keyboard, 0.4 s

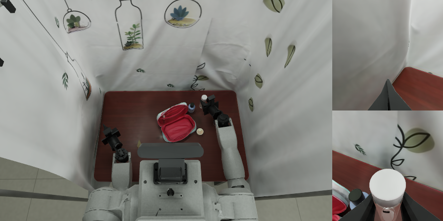R 233 1211 625, -42 34 84, 89 0 45, 33. L -357 1129 419, -57 7 82, 82 4 57, 0. Camera 1346, 0 91 41, 100 1 0

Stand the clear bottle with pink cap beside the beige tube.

R> a27 r20 s68 q7 x11
